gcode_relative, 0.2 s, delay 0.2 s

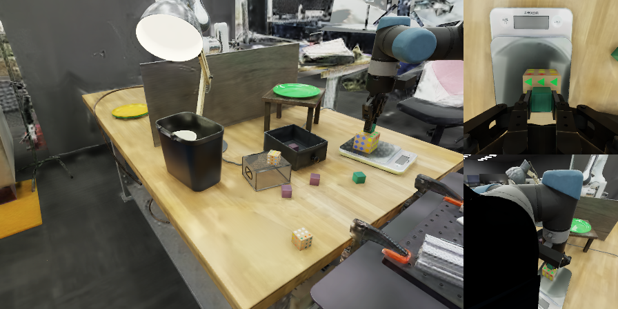R 520 -288 112, -1 1 -100, -10 99 1, 24. Camera 136 555 466, 69 -53 -48, -62 -79 -2

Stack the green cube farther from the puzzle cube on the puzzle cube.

G91 G1 X0.0 Y0.0 Z0.0 A-0.2 B-0.1 C0.3 S41.6
